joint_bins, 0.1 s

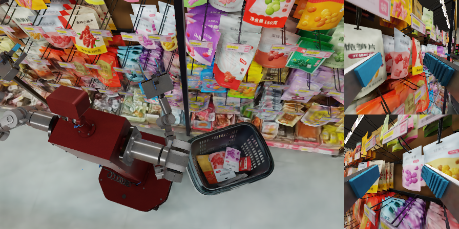R joints 101 -103 61 93 -53 13 -129, 410 -73 1055, 68 56 47, 64 -77 0, 74. L joints -36 -32 42 -77 -6 -77 -71, 320 622 1066, 79 -54 31, -56 -83 0, 74. Torso joints 28. Base. Head 0 26. Camera -203 -480 2044, 35 19 -92, 30 -95 -9

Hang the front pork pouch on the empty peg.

128 128 128 128 128 128 128 255 128 128 128 128 128 128 128 255 128 132 127 127 128 128
